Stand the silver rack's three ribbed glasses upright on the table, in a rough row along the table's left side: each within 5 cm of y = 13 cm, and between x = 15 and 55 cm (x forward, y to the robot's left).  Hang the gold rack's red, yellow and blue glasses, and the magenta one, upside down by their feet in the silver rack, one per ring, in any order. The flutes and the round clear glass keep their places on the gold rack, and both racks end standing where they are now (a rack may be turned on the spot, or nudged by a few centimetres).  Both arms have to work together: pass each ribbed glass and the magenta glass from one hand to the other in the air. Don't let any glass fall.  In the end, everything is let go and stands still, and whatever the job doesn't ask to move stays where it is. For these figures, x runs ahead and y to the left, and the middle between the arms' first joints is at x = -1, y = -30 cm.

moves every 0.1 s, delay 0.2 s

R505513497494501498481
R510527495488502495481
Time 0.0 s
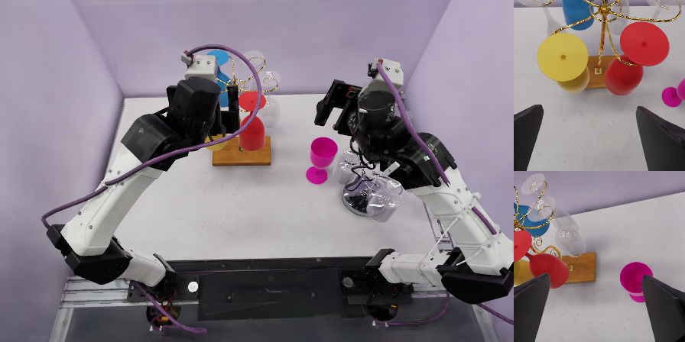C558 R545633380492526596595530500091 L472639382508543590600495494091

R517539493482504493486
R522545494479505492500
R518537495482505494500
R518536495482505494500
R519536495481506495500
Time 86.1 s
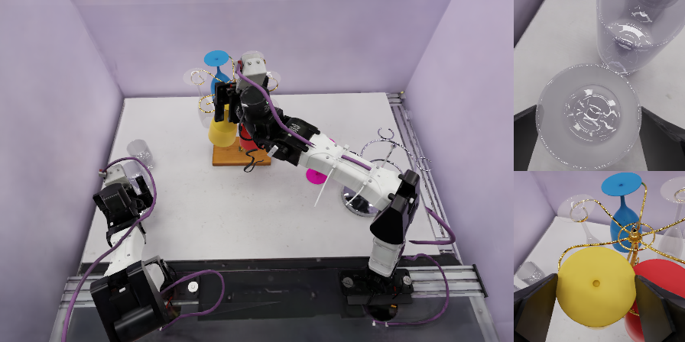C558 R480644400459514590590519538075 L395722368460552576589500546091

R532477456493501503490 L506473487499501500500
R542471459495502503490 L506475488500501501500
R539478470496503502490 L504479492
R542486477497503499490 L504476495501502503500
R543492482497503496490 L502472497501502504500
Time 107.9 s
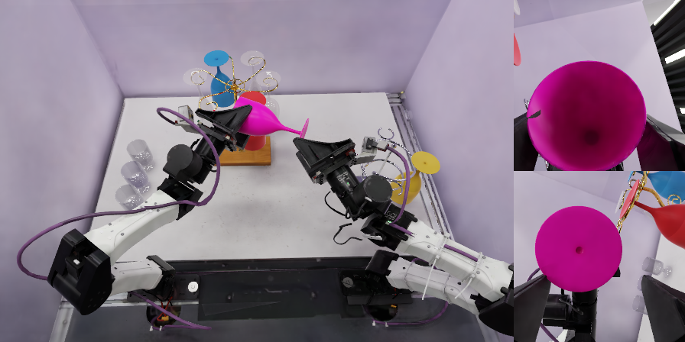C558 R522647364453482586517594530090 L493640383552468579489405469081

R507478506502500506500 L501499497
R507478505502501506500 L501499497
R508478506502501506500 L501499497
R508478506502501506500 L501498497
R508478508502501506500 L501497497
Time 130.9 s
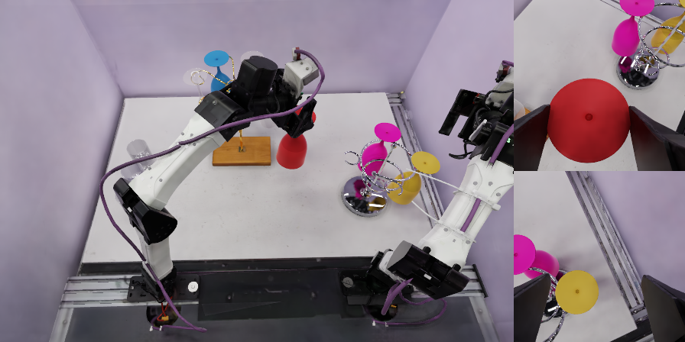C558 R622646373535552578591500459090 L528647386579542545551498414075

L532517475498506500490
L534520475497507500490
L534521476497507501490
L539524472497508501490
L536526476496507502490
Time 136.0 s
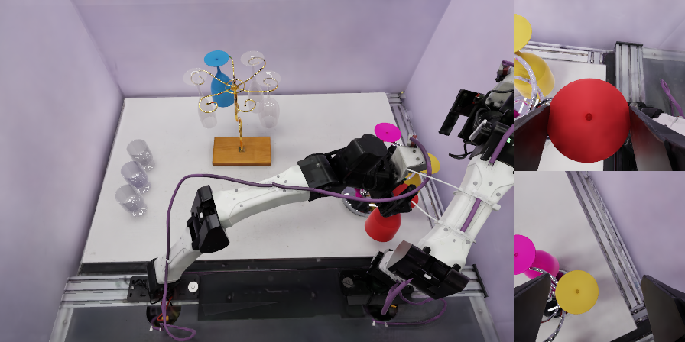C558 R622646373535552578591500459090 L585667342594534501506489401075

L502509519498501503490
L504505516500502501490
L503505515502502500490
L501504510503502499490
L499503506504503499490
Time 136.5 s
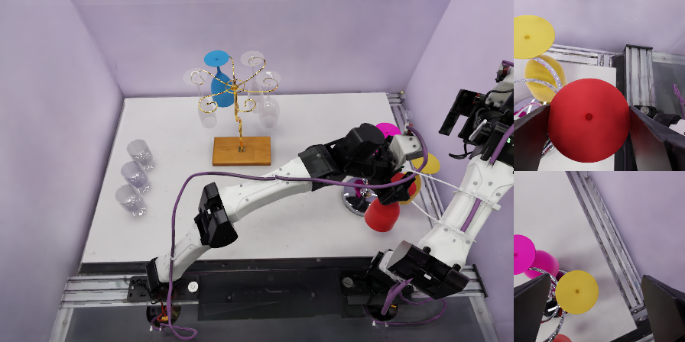C558 R622646373535552578591500459090 L587668349594533503507488401075

L500506503503503499490
L500508503503503500490
L499506503503502500490
L499502503503502499490
L499504502503502499490
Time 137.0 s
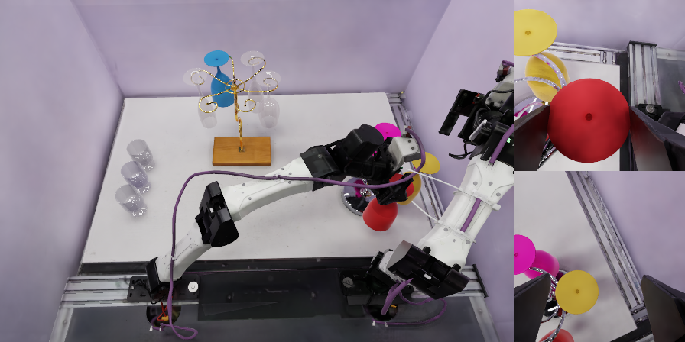C558 R622646373535552578591500459090 L587672350594534502506489401075

L499505502503502499490
L498499502503502499490
L496499501
L495499501
L495499501
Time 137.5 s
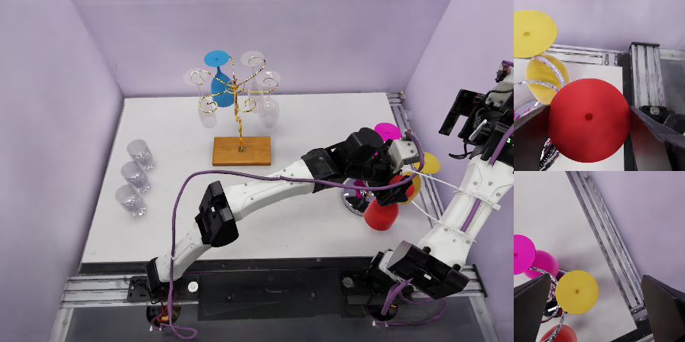C558 R622646373535552578591500459090 L588674351594533502505491401075

L495499501
L495499501
L495499501
L495499500
L495499501
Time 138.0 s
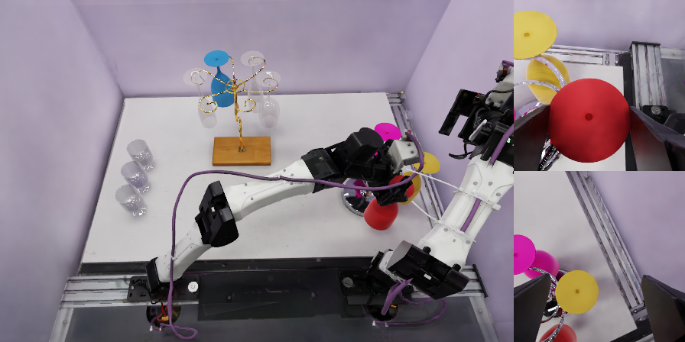C558 R622646373535552578591500459090 L588674351594533501504492400075

L496499500
L497499500
hold
hold
hold
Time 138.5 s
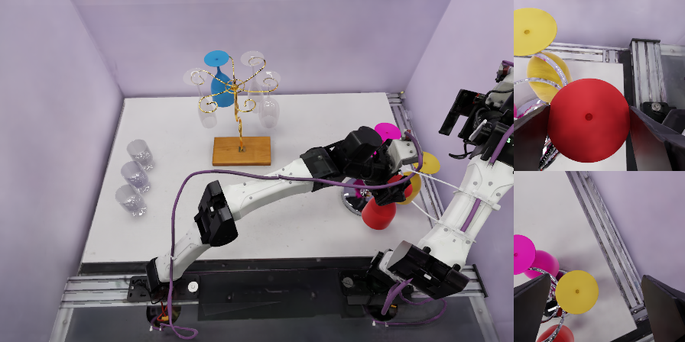C558 R622646373535552578591500459090 L587674351594534501503492400075

hold
hold
L501499500500499499514
L501500500500500499514
L501499501500500499514
L502498501
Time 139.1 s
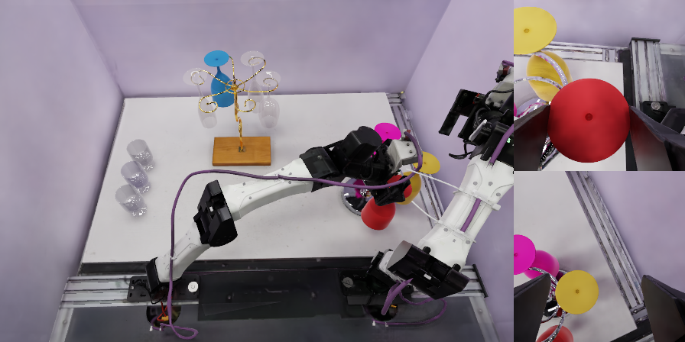C558 R622646373535552578591500459090 L587674351594535501503492400081

L502497501
L502497501
L502497501
L500500501499500502500
L497503501498500505500
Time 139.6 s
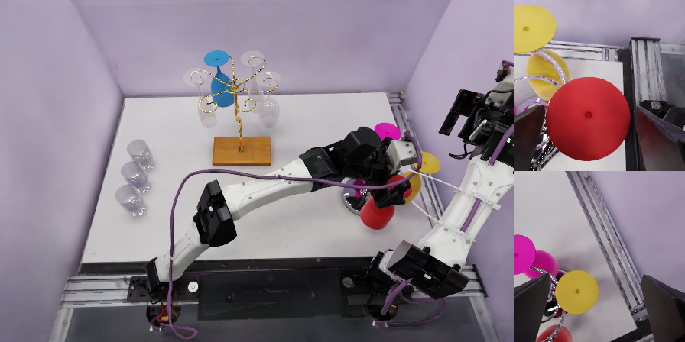C558 R622646373535552578591500459090 L587674351594534501503492400088

L494496501498500505500
L492494501498500505500
L489499502497500506500
L487499503497500506500
L479497512498498507500
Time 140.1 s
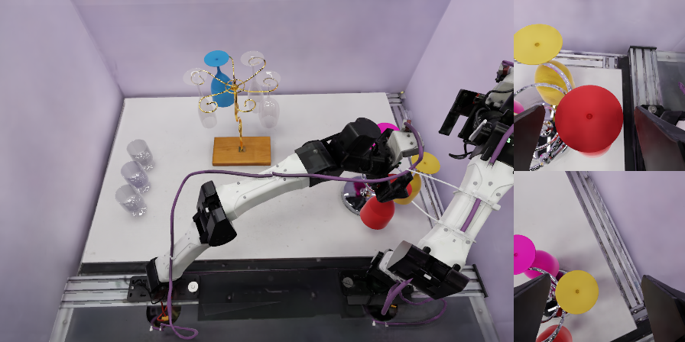C558 R622646373535552578591500459090 L585665351595532501504493400088

L471490521499496506500
L466487528499494505500
L463483530500493504500
L462478528500493503500
L471484517500496503500
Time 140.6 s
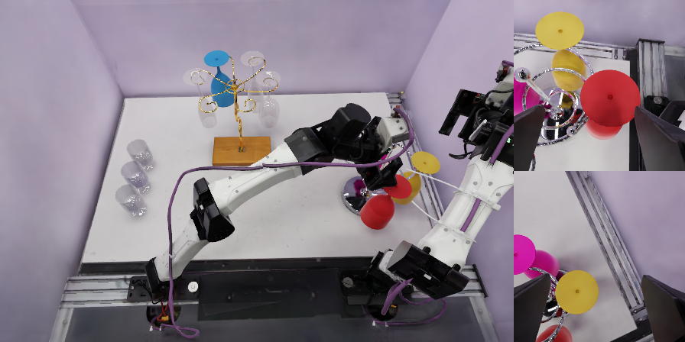C558 R622646373535552578591500459090 L577662359593536506510492401088

L472489517500496503500
L472492519500496503500
L467490523500495503500
L472492519500496503500
L471494520500495503500
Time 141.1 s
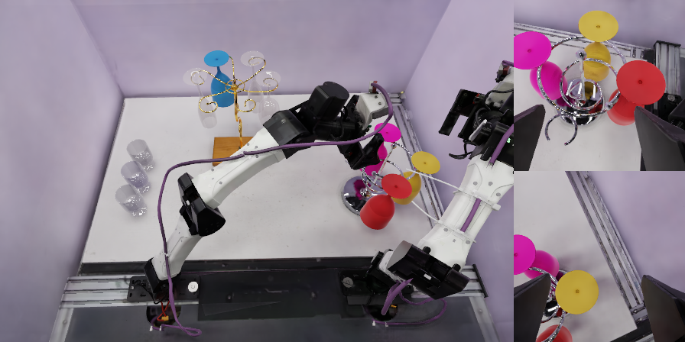C558 R622646373535552578591500459090 L566654369592535514518493402088

L472498519499495504500
L469498522499495504500
L473499518499496504500
L471498519499495504500
L471496518499495503500
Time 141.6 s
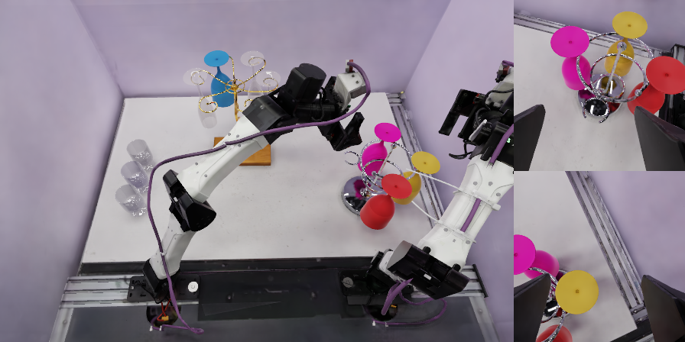C558 R622646373535552578591500459090 L555649380591535523527495404088

L467493520499494502500
L472492516500496502500
L470492517500495501500
L471495517500495502500
L467494521500494502500
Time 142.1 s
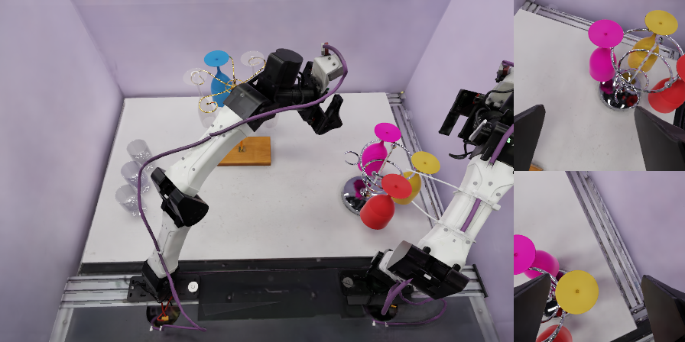C558 R622646373535552578591500459090 L543645391588535533536496407088

L473497517500496502500
L472498518499495502500
L471496517500495501500
L467492519500494501500
L472492515500496501500
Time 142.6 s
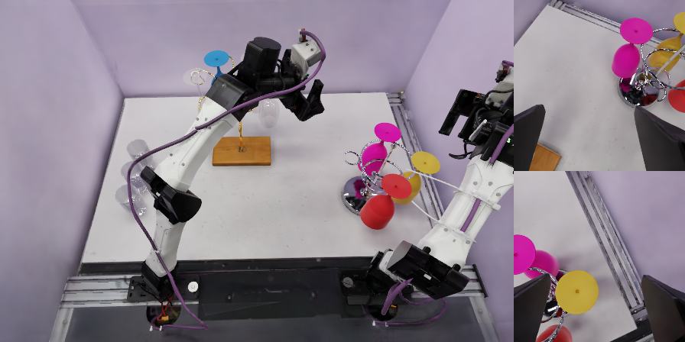C558 R622646373535552578591500459090 L532643400585535540544496410088

L471495517500495501500
L472498518500495501500
L469502522499494501500
L474503518499495501500
L473503519499495501500
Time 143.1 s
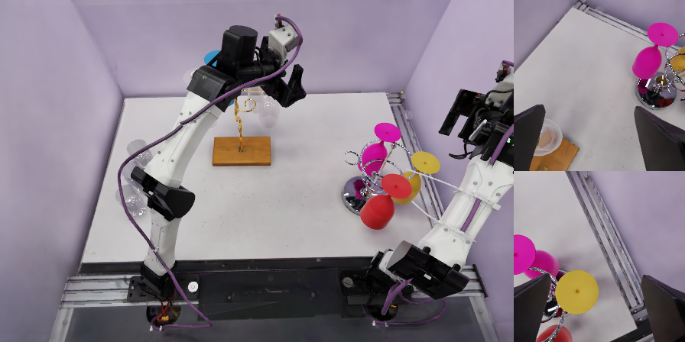C558 R622646373535552578591500459090 L521639408581532548552498414088

L473504519499495501500
L469503523499494501500
L474504519499495501500
L474504520500495500500
L475505521499495500500
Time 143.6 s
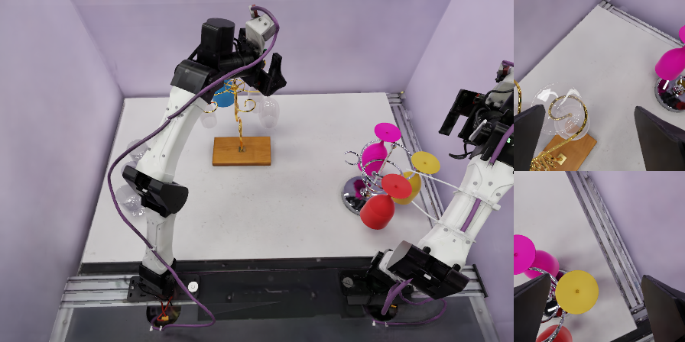C558 R622646373535552578591500459090 L508638417576531557560498420088

L470505525500494500500
L475504522500495500500
L475505523500495500500
L476507524500495500500
L472508529500494499500
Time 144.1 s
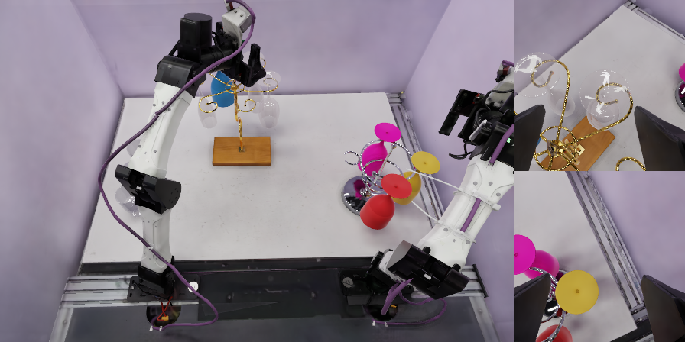C558 R622646373535552578591500459090 L494638425570531564568498427088

L476511527500495500500
L476514530499495500500
L476517531499495500500
L473520534498494500500
L477521529497495500500
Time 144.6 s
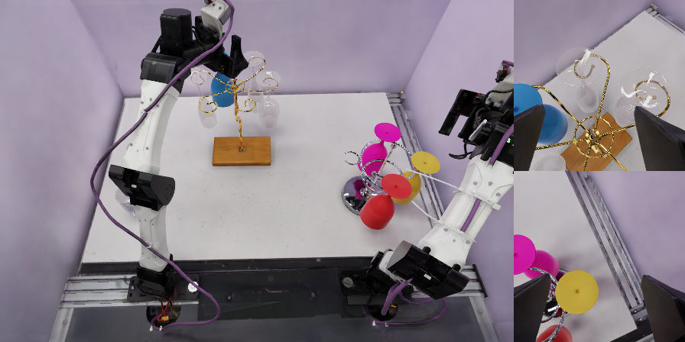C558 R622646373535552578591500459090 L483636432565528571574498433088

L479521527497495500500
L483519524498497499500
L485517522498497499500
L485518522498497499500
L488522521496497500500
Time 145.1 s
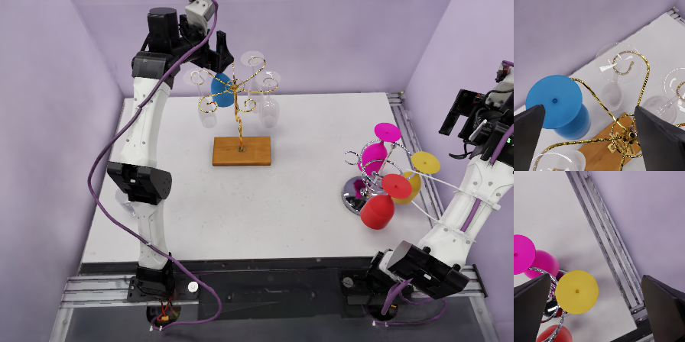C558 R622646373535552578591500459090 L472639440559528576579498439088

L495522518496499500500
L497521516496499500500
L497520513496499499500
L495517512496499499500
L494518513496499499500
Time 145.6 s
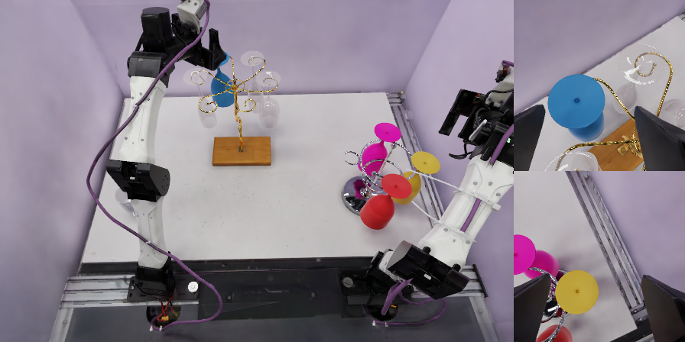C558 R622646373535552578591500459090 L467640444556527578581498442088

L494519513496499499500
L495519513496499499500
L499519512496499499500
L501519511496500499500
L503520510495500499500
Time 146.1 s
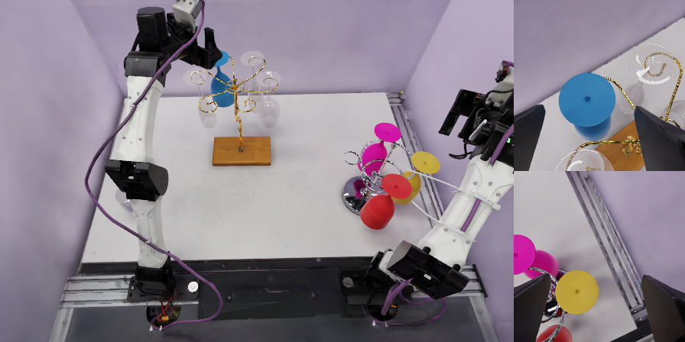C558 R622646373535552578591500459090 L464640445555527579582499443088

L503521510495500499500
L503521510495500499500
L503522510495500499500
L502521509495500500500
L502517506495500500500
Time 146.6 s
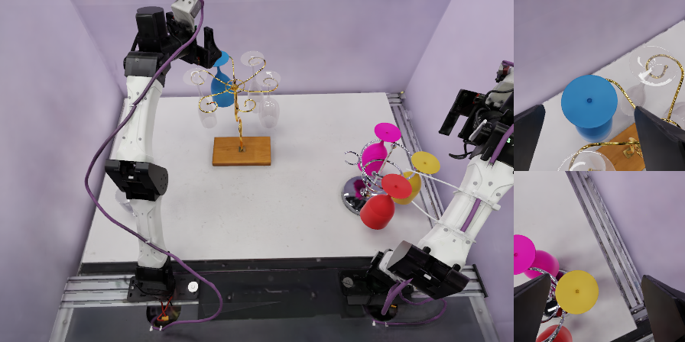C558 R622646373535552578591500459090 L464641446555526579582498443088

L501510503
L501500498
L500491494
L500487494
L500488494
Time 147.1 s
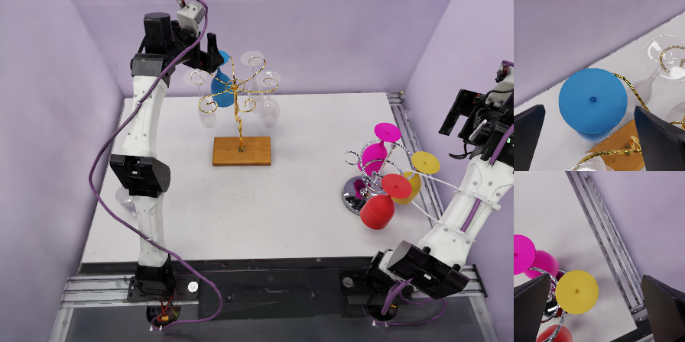C558 R622646373535552578591500459090 L464648449555531578583495444088

L500489495
L500493496
L500497497
L500499498
L500499498
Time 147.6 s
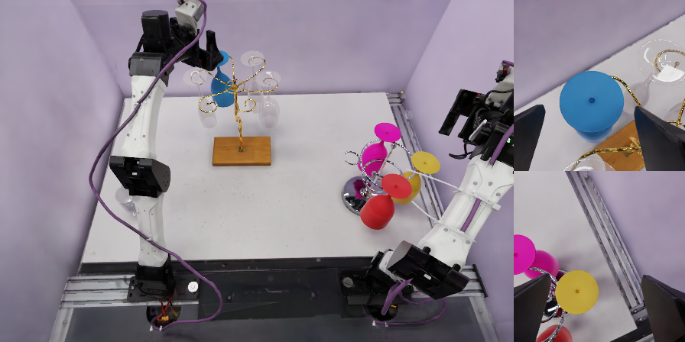C558 R622646373535552578591500459090 L464646448555530578583496444088

L501498498
L500499498
hold
hold
hold
L501502502
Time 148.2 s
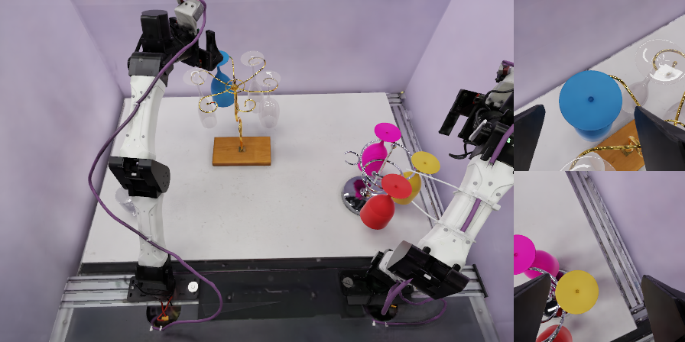C558 R622646373535552578591500459090 L464645447555529578583496444088

L501502502
L504509507
L507515510
L509519513
L508515514
L510503513503500500500
L509499512504500500500
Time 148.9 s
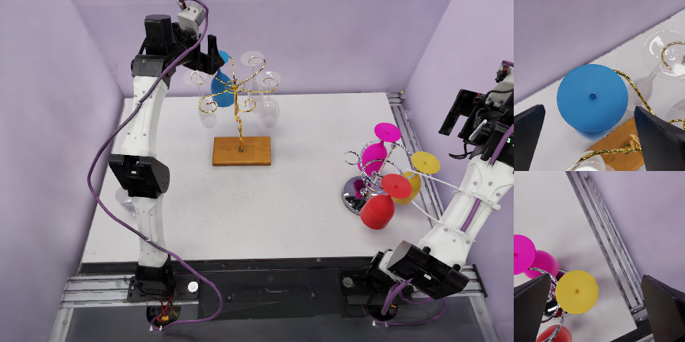C558 R622646373535552578591500459090 L464651449555533577583494444088

L508502512503499500500
L506510512
L505515513
L505519514
L505522514
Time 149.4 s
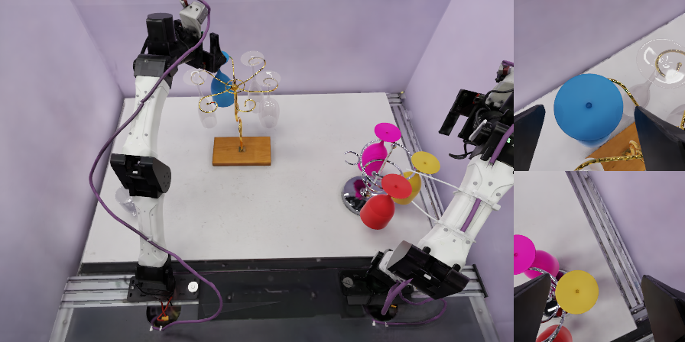C558 R622646373535552578591500459090 L466648450556529578582496443088

L504517513
L504509510
L503505509
L503506508
L503505507
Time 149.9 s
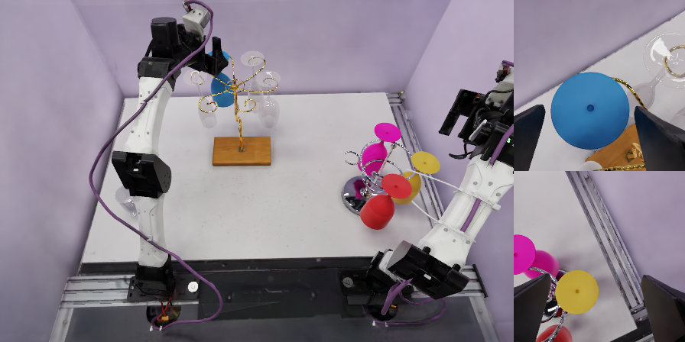C558 R622646373535552578591500459090 L467653452556530577582495443088

L503504507
L502503506
L502504506
L501505505
L500505504
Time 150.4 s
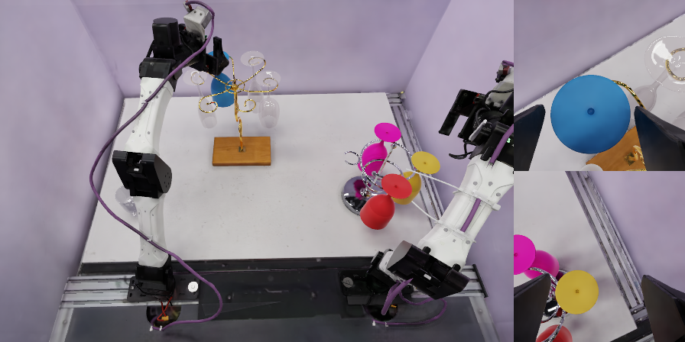C558 R622646373535552578591500459090 L467653453555529578582496443088

L500506504
L500507503
L501507502
L500504501
hold
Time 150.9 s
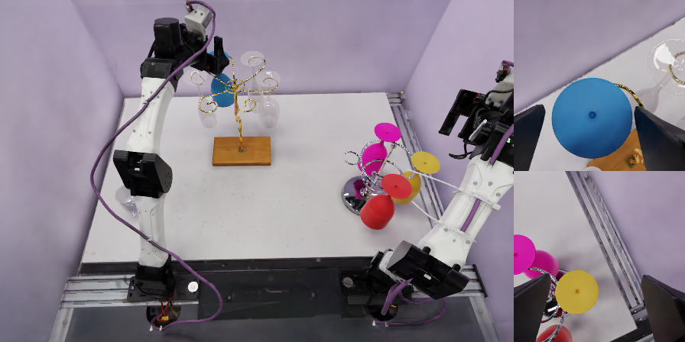C558 R622646373535552578591500459090 L467654454554530579583496444088

hold
hold
L500499499500501500460
L500499499500501500460
L500500500500501500460
L497500501500500500460
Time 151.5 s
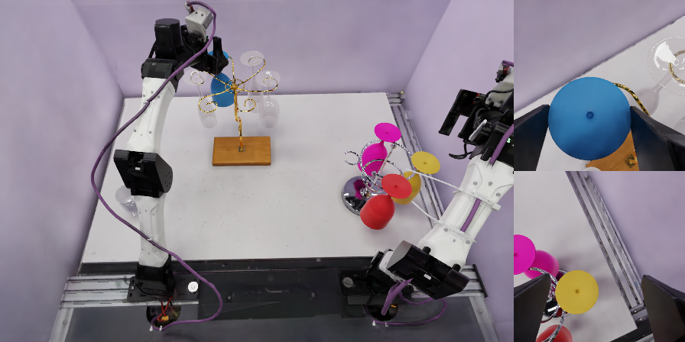C558 R622646373535552578591500459090 L468654454555530578583496444076

L498500501500500500460
L499500500500500500460
L500498498499500500490
L501497497498499500490
L501492496499498499490
L501487494500497499490
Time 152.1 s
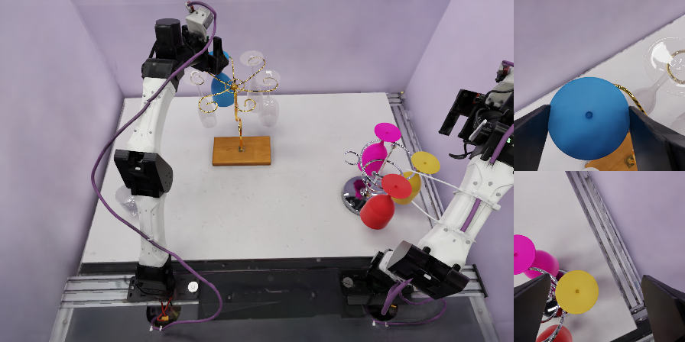C558 R622646373535552578591500459090 L468654454555530578582496444075

L500480493502495498490
L500473492504494498490
L501470494506493498490
L500467497507492498490
L500468498507492497490
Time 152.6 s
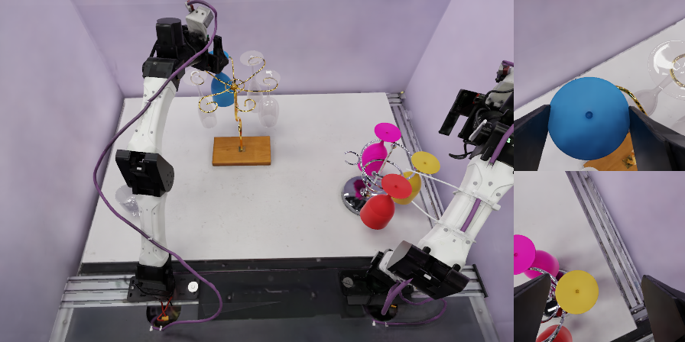C558 R622646373535552578591500459090 L468654454552531580585495447075

L501468499508493497490
L503479503506493498490
L504487506505494498490
L504491507504494498490
L506490507505495498490
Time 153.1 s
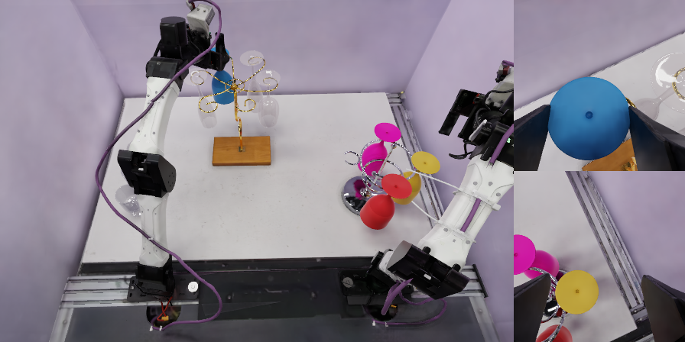C558 R622646373535552578591500459090 L468653456546529584588495454075

L508491506504495499490
L509485502505497499490
L510479498506498499490
L507476494507501499490
L505474491507503499490
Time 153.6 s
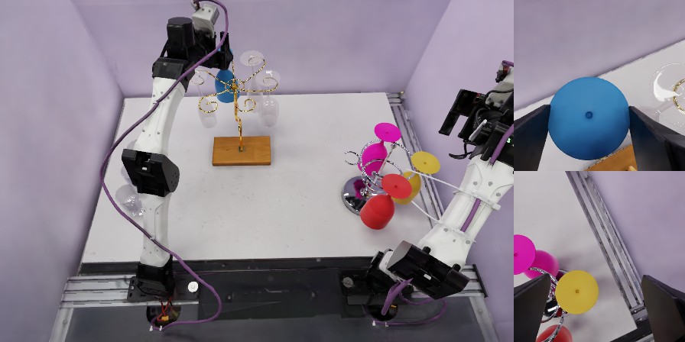C558 R622646373535552578591500459090 L471653457544528585590496456075

L503474492507503499490
L502476492506502499490
L502476492506502499490
L502476492506502499490
L502476492506502499490
L502476492506502499490
L502477492505502499490
L501479493505502499490
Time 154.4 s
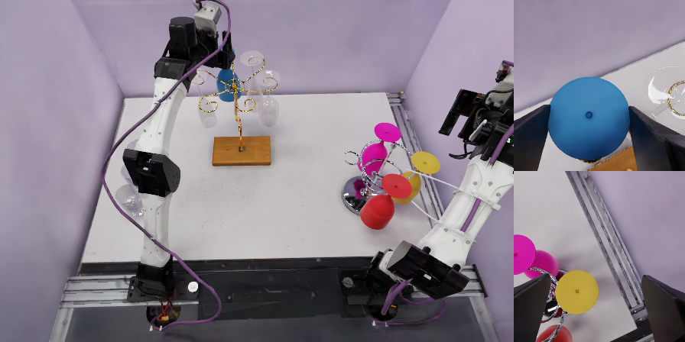C558 R622646373535552578591500459090 L472652457544527586589496455075

L501485494504501499490
L501491497
hold
L501505502
L501508503
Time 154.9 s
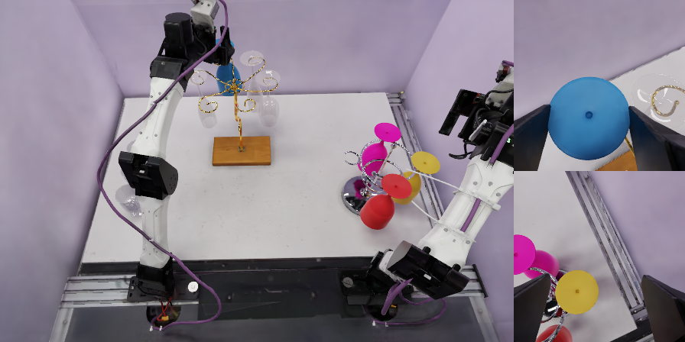C558 R622646373535552578591500459090 L472645455546521586589497454075

L501508503
L501508503
L501508502
L501508502
L500508502
L500508503
L500507503
L500507503
L499506502
hold
L499496499
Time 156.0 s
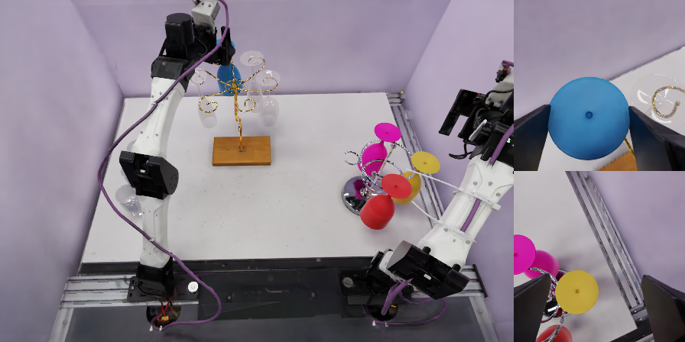C558 R622646373535552578591500459090 L473647456546523586589497454075

L499496499
L499496499
L503495494500499503490
L508495490500499505490
L509494485500500507490
L508497483500500508490
L504498482499501507490
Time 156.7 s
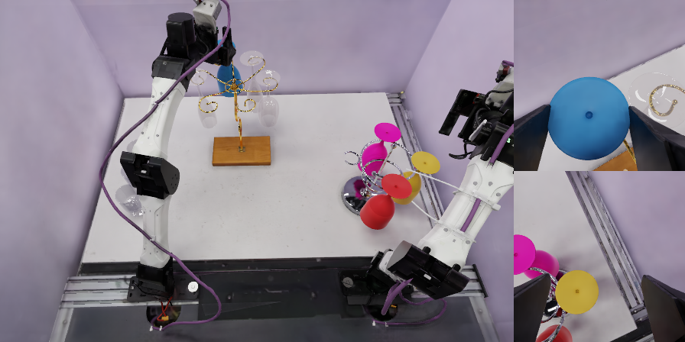C558 R622646373535552578591500459090 L474646454545523586589499454075

L500493480500500506490
L496488478501501503490
L495485477502503501490
L489482480503502499490
L485480485505501497490
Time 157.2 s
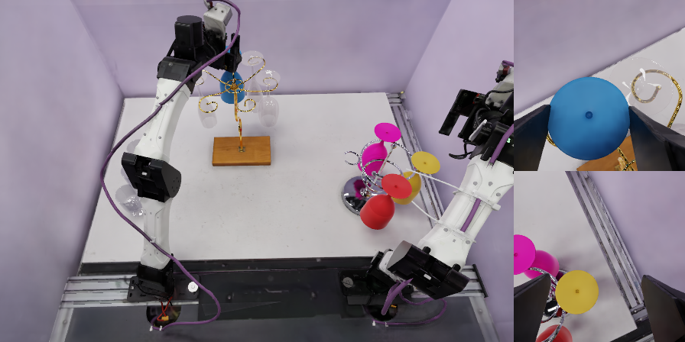C558 R622646373535552578591500459090 L478648449546530584587503451075

L484482488504501496490
L481486490503501496490
L477487493503500496490
L476490494503499496490
L477490497503499496490
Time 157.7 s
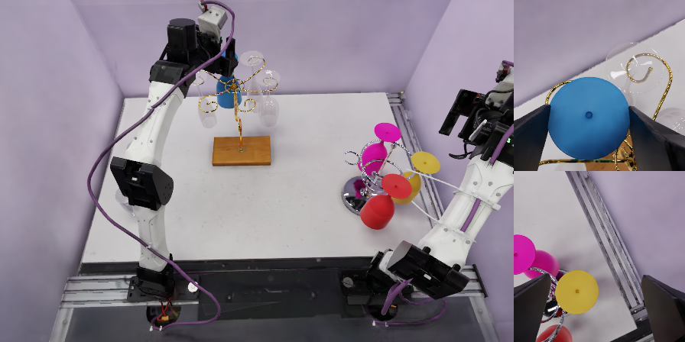C558 R622646373535552578591500459090 L474648444548530583586501450075

L478488499503499496490
L480489505503499496490
L482492508503499496490
L485494509502500497490
L489496510502500497490
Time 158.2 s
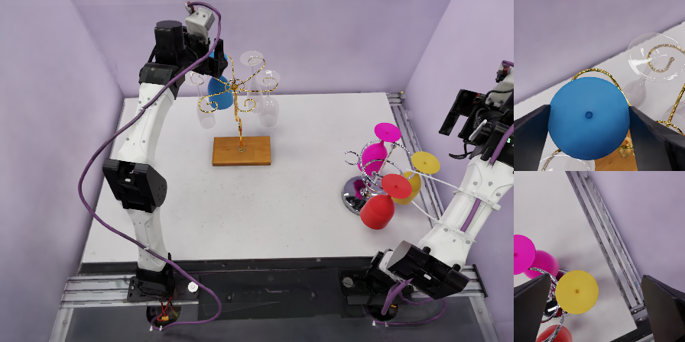C558 R622646373535552578591500459090 L467648445547530583587500451075

L492497509502500497490
L489497511
L486493513502499498490
L486493512
L488498507
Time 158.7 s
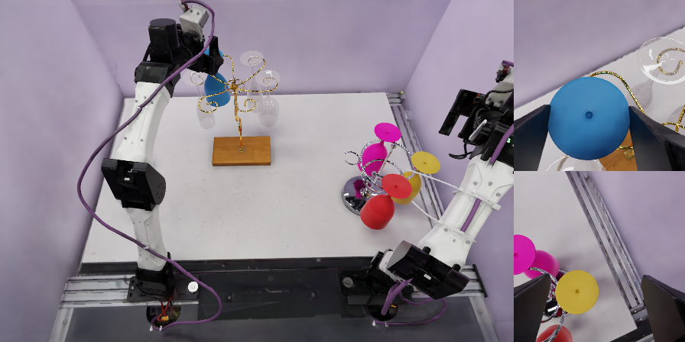C558 R622646373535552578591500459090 L464647447547527584587500451075

L493503502
L496504501
L496503501
L496503501
L496503502
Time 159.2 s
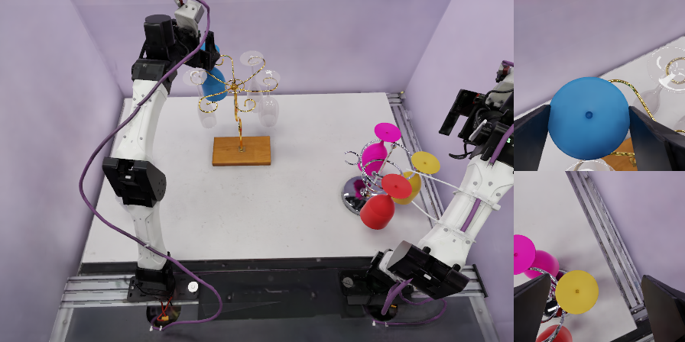C558 R622646373535552578591500459090 L462645449546525585588501452075

L496503502
L498502501
L500501500
hold
L501498500
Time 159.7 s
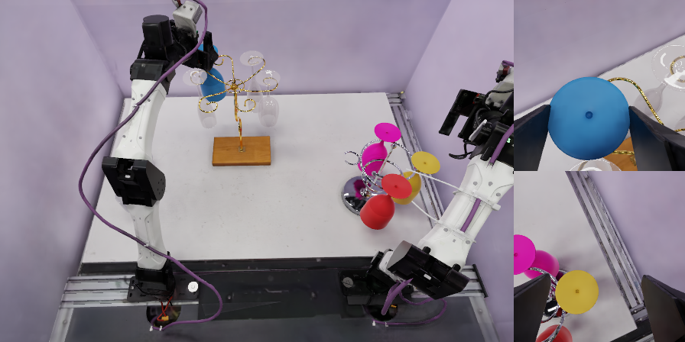C558 R622646373535552578591500459090 L461646449546526585588500452075

L500498500
hold
hold
hold
hold
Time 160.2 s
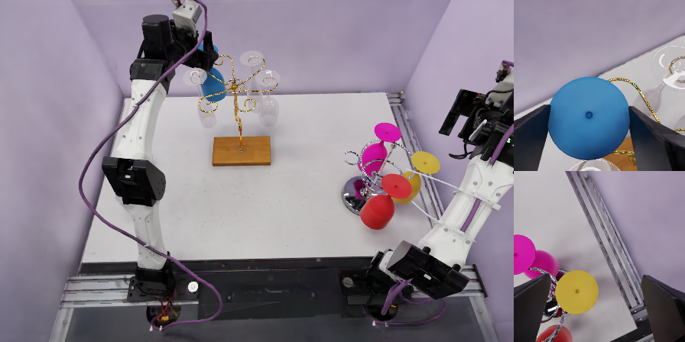C558 R622646373535552578591500459090 L461645449546526585588499452075

L492495502504502503490
L484491504509505506490
L471488503511507509490
L460485501512507510490
L457485493511507510490
L460484485510508510490
L473485482508508508490
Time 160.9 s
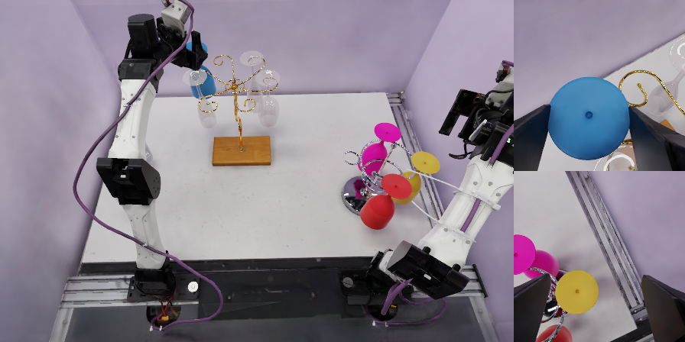C558 R622646373535552578591500459090 L451644450548524584586506449075

L479485470506509508490
L481485461504509508490
L487488463503508506490
L488490458502507506490
L491497454500507505490
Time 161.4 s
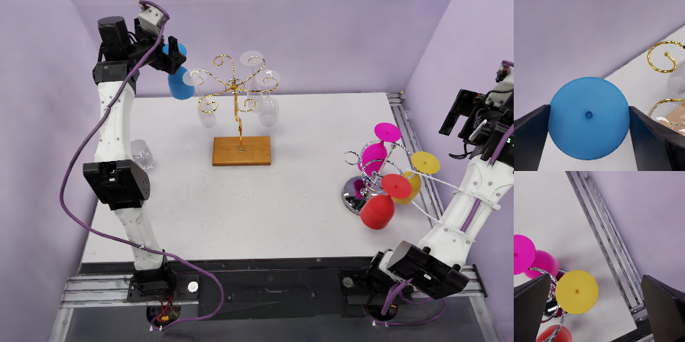C558 R622646373535552578591500459090 L437642444552524582582515444075

L494502454499507505490
L497504450498507504490
L502504448498508504490
L506507448497508503490
L511509448497509502490
